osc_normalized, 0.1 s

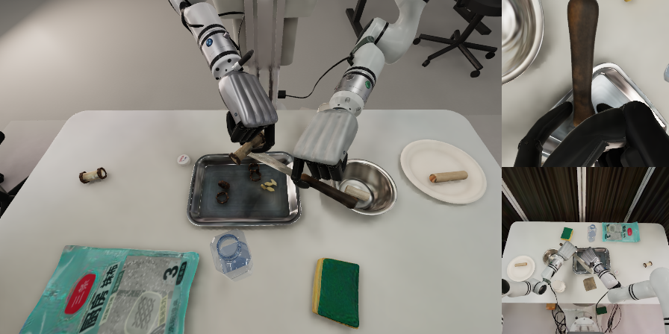R 452 -25 124, 0 12 -99, 69 72 9, 20, tips -32 95 116, -51 112 136, -39 71 78, -49 76 61, -64 78 50. L 513 99 93, 16 -23 -96, 73 -63 27, 23, tips 20 95 120, 42 117 141, 33 73 79, 47 77 69, 61 81 58. Camera 719 7 469, -53 -6 -84, -5 100 -4

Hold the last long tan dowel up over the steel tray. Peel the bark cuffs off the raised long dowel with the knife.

[0.003, 0.003, -0.047, -0.005, -0.002, 0.033, 1.00, 0.000, 0.000, 0.000, 0.000, 0.000, 0.000, 0.000, 0.000, 0.000, 0.000, 0.000, 0.000, 0.000, 0.000, 0.000, 0.025, -0.036, -0.015, 0.004, -0.011, -0.022, 1.00, 0.000, 0.000, 0.000, 0.000, 0.000, 0.000, 0.000, 0.000, 0.000, 0.000, 0.000, 0.000, 0.000, 0.000, 0.000]
